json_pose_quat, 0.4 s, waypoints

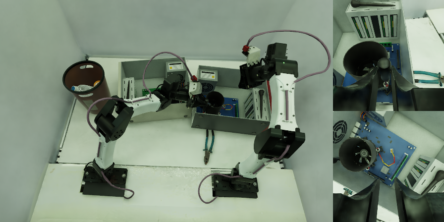R 381 -300 280, 52 31 -80, 46 -89 -5, 24. L 325 -146 200, -5 -99 -11, -100 6 -6, 17. Camera -170 11 990, 48 3 -88, 6 -100 0
{"right": {"position": [0.381, -0.300, 0.280], "rotation": [0.098, -0.923, -0.218, -0.303], "gripper": 0.024}, "left": {"position": [0.325, -0.146, 0.200], "rotation": [0.470, 0.496, -0.557, 0.473], "gripper": 0.017}}

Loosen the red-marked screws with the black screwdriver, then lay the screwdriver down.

{"left": {"position": [0.325, -0.145, 0.192], "rotation": [0.472, 0.503, -0.556, 0.464], "gripper": 0.000}}
